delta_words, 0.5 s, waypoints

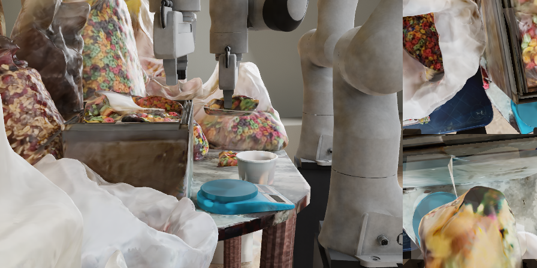R 65 156 1118, 1 100 -1, 10 1 99, 67. L -43 75 852, 2 100 1, 13 -1 99, 78. Camera 386, 0 21 98, 100 0 0

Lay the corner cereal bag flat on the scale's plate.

R left 7 down 114 near 70 ccw 5 tipleft 1 close 2
